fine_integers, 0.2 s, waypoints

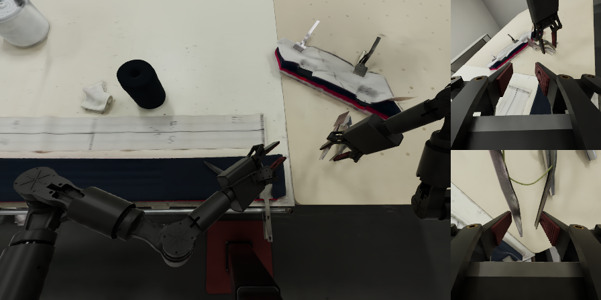R 462 -275 90, 0 11 -99, -67 -74 -8, 54. L 430 -42 214, 58 -69 -43, -81 -43 -41, 43. Camera 281 125 742, 29 -2 -96, -1 -100 2
46250,-27542,9000,-28373,10921,658,5426,43010,-4191,21357,19517,-15469,15388,4338

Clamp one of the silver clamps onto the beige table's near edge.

44236,-33177,8807,-29595,7853,1104,1406,43004,-4186,21335,19514,-15480,15381,4358
